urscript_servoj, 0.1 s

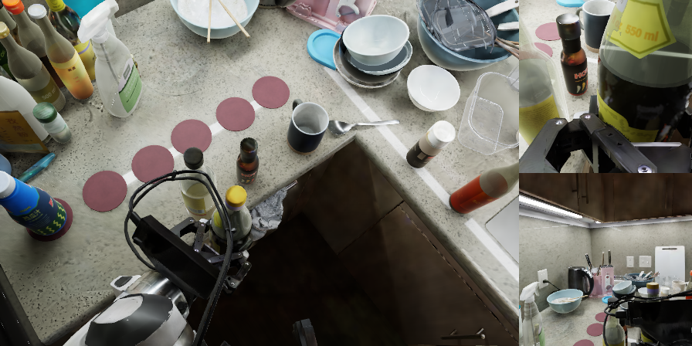R joints 41 -5 21 -154 -64 110 -32, 330 190 157, 66 -57 -48, -64 -77 3, 68. Camera 156 201 853, 37 -8 -92, -4 -100 7
servoj([0.7083, -0.0843, 0.3728, -2.6925, -1.1147, 1.9263, -0.5572])
rq_move(58)

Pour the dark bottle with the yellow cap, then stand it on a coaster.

servoj([0.6248, -0.2554, 0.2477, -2.7277, -0.9943, 1.9587, -0.7325])
rq_move(175)
